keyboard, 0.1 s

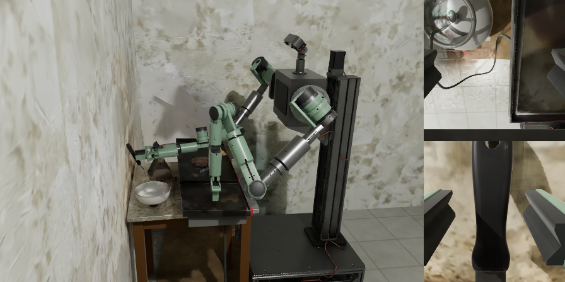R -363 704 1730, -97 6 -23, -23 -1 97, 53. L 9 712 1335, -2 100 0, -8 0 100, 75. Camera 890, 0 34 94, 100 0 0

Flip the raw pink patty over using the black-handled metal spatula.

R> d19 r11 w5 z22
